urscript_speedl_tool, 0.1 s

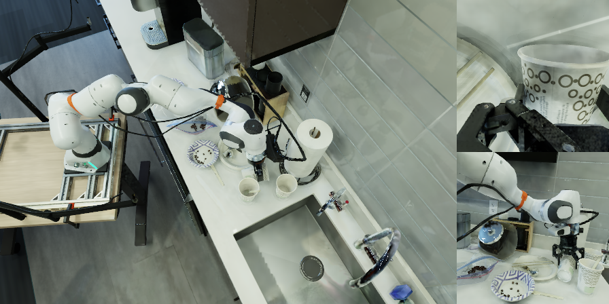R 130 1263 543, 13 99 -10, 16 -12 -98, 77. Camera 1307, 0 89 46, 100 0 0

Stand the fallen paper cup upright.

speedl(in_tool([0.001, 0.005, 0.000, 0.00, 0.00, 0.00]), a=5)
rq_move(34)
